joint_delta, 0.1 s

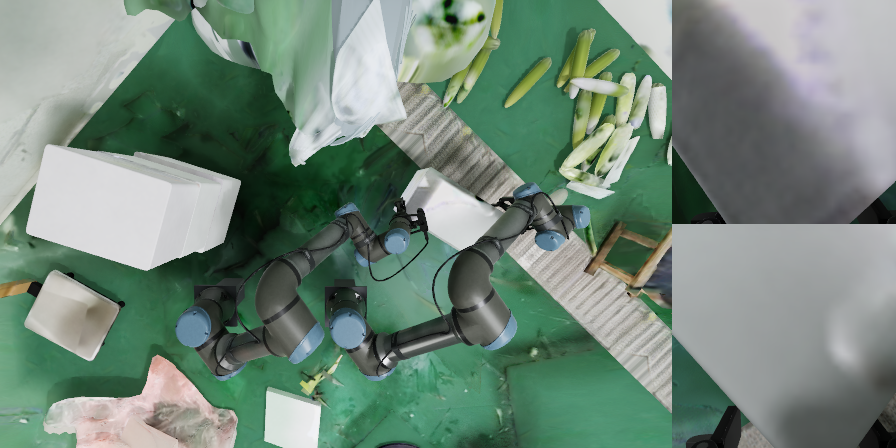R joints -144 -150 -58 -91 106 -164, 354 -829 186, -4 56 -83, 97 24 11, 76. L joints -145 -144 -81 -24 95 19, 367 -482 189, 26 -28 -92, -94 -30 -17, 74. Camera 452 -213 1565, -10 0 -99, 1 -100 0

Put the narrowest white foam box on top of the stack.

R506512497489508510489 L508515498498492516489
